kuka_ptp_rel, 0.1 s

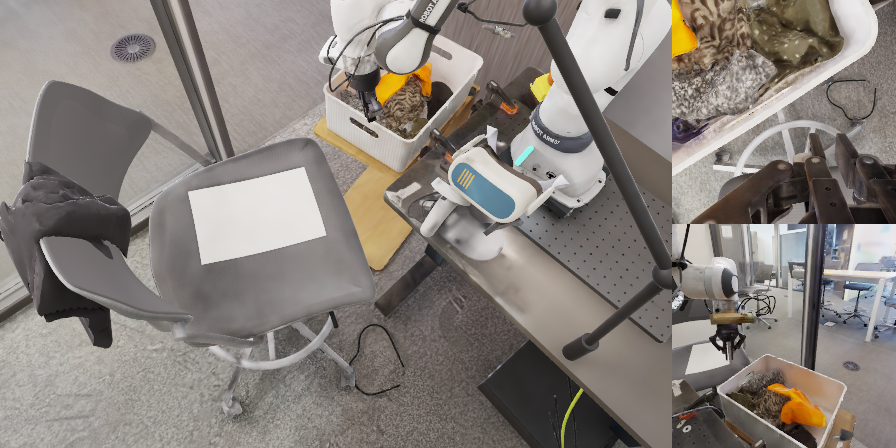R joints 0 16 33 -144 -16 145 -23, 246 -336 266, -10 15 -98, 35 93 11, 16. Camera 817 200 1218, -30 -34 -89, -76 65 0

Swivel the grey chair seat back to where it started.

PTP_REL {A1 1.97, A2 0.92, A3 -0.07, A4 1.38, A5 -1.61, A6 -0.73, A7 1.47}
GRIP(7.5)
